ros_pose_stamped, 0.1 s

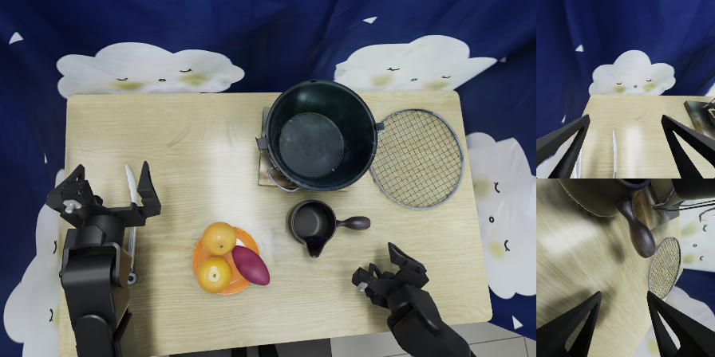R 230 -286 79, 62 -11 -78, 67 -44 60, 65. L 440 219 210, 93 -2 -36, -2 -100 0, 99. Camera 334 26 733, 14 -12 -98, -9 -99 10
right_pose: {position: {x: 0.2296, y: -0.2862, z: 0.0792}, orientation: {x: 0.811, y: 0.481, z: 0.255, w: 0.216}}
right_gripper: {position: 0.0649}
left_pose: {position: {x: 0.4398, y: 0.2191, z: 0.2104}, orientation: {x: 0.826, y: -0.008, z: 0.564, w: 0.007}}
left_gripper: {position: 0.0994}

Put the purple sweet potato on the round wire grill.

right_pose: {position: {x: 0.2184, y: -0.2454, z: 0.0902}, orientation: {x: 0.829, y: 0.464, z: 0.261, w: 0.170}}
right_gripper: {position: 0.0659}
left_pose: {position: {x: 0.4398, y: 0.2191, z: 0.2105}, orientation: {x: 0.825, y: -0.008, z: 0.564, w: 0.007}}
